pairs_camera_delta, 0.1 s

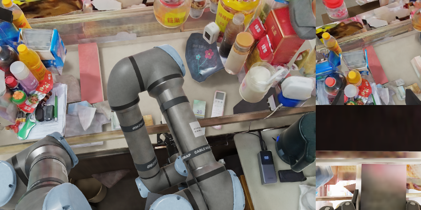R 43 75 1337, -24 -79 57, -97 23 -10, 54. L -412 -225 783, 12 -8 99, 98 17 -10, 87. Camera 1303, 0 -40 -92

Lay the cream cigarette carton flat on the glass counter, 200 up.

R: position x=-1 y=-2 z=+0 rotation rx=+0.1 ry=+0.0 rz=+0.2 grip=-41
